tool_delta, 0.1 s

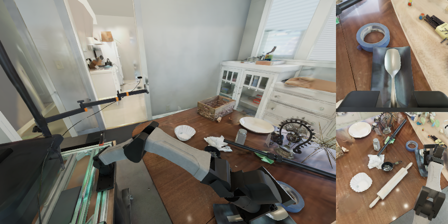R 271 503 190, 73 68 4, 7 -1 -100, 10. Camera 555, -1 47 88, 100 3 0

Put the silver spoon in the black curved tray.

R483496503502494502490
